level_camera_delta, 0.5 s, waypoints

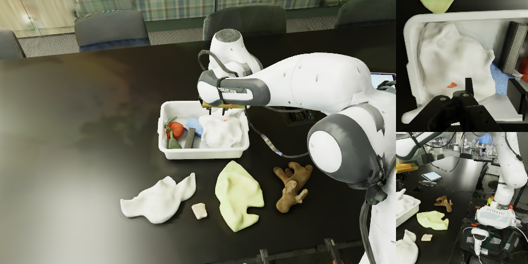R 66 819 729, -4 100 9, -100 -4 2, 45. Camera 1073, 0 79 61, 100 0 0

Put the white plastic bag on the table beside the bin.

R492513535501501496501
